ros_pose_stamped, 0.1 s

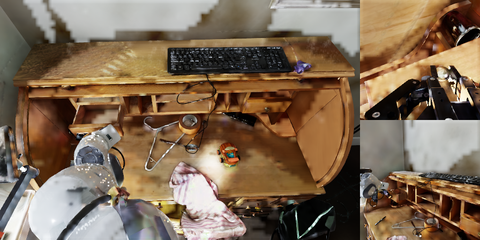R 619 380 370, 61 36 -71, -7 91 41, 22. Camera 221 21 1082, 57 1 -82, 3 -100 0
pose: {position: {x: 0.6185, y: 0.3800, z: 0.3699}, orientation: {x: 0.037, y: 0.923, z: 0.210, w: 0.320}}
gripper: {position: 0.0220}

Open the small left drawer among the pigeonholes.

pose: {position: {x: 0.6173, y: 0.3814, z: 0.3707}, orientation: {x: 0.038, y: 0.923, z: 0.214, w: 0.317}}
gripper: {position: 0.0396}
